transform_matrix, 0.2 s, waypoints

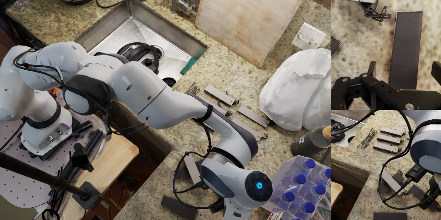R 748 132 184, -1 -2 -100, 46 89 -2, 79. Camera 627 -63 1157, -24 33 -91, 81 59 0
matrix: -0.888 0.460 -0.012 0.748 0.460 0.888 -0.017 0.132 0.002 -0.021 -1.000 0.184; gripper: 0.079

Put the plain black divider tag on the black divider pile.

matrix: -0.877 0.481 0.001 0.748 0.481 0.877 -0.005 0.136 -0.003 -0.004 -1.000 0.170
